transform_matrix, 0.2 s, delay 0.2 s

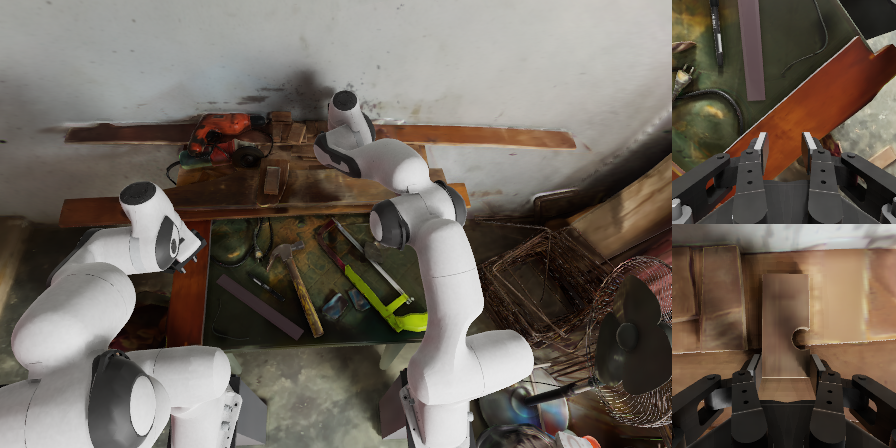R 825 -82 77, 34 1 -94, -4 -100 -3, 41. L 320 349 192, 1 0 -100, -78 63 0, 31. Camera -168 -15 1196, 51 -3 -86, -4 -100 2
right matrix: 0.939 -0.041 0.343 0.825 -0.048 -0.999 0.013 -0.082 0.342 -0.028 -0.939 0.077; gripper: 0.041
left matrix: -0.630 -0.777 0.008 0.320 -0.777 0.630 0.004 0.349 -0.008 -0.004 -1.000 0.192; gripper: 0.031

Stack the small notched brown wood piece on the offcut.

right matrix: 0.939 -0.040 0.342 0.820 -0.048 -0.999 0.013 -0.083 0.341 -0.028 -0.940 0.119; gripper: 0.002
left matrix: -0.629 -0.777 0.008 0.320 -0.777 0.630 0.003 0.349 -0.008 -0.005 -1.000 0.192
